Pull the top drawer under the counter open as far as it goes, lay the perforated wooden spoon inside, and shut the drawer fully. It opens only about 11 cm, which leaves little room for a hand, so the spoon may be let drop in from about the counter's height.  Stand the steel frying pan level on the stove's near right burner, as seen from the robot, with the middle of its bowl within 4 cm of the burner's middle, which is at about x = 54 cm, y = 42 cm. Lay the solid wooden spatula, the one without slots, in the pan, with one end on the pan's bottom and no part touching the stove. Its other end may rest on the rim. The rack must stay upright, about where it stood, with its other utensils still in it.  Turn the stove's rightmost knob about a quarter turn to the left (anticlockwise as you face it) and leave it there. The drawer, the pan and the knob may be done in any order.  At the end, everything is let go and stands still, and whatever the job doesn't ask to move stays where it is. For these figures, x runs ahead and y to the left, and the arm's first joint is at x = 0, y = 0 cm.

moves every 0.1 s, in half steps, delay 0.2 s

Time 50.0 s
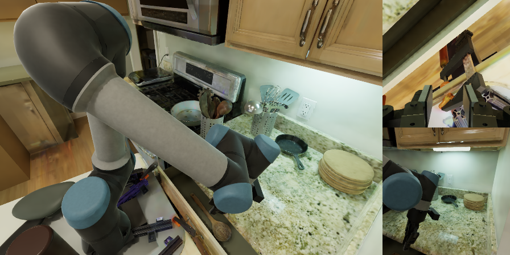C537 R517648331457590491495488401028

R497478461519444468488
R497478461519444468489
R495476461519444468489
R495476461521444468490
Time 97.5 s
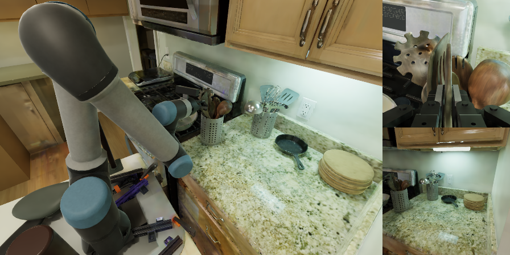C537 R512600433548530582587496450006

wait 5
R500488500
R500476500
R500454500
R502434499
R500408500
R498388501
R485366501
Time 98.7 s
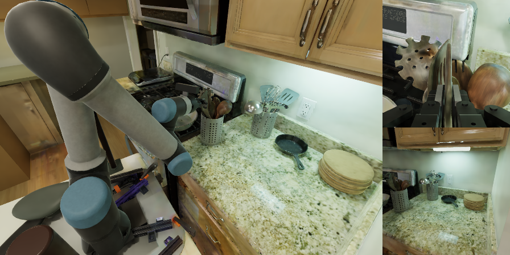C537 R512596433548531582587497450006

R471350501
R456336502
R446328502
R454364501
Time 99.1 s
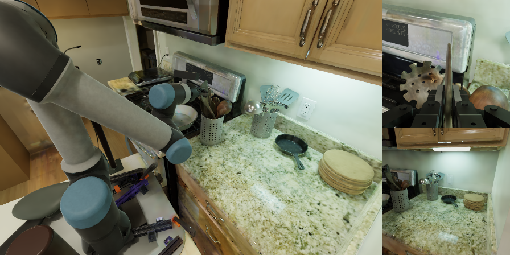C537 R510582433548531582587497450006

R451362500
R451358498
R452370483504504507494
R455384467509506514494
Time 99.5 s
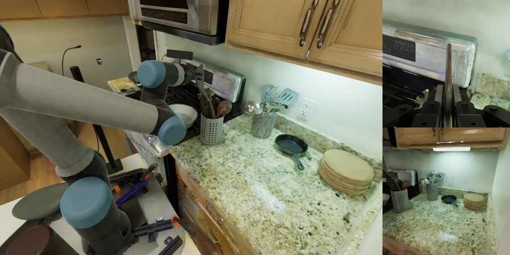C537 R505565433548531582587497450006

R457402462515512526494
R460418463519518538494
R464434481522522545494
R467446496524524551494
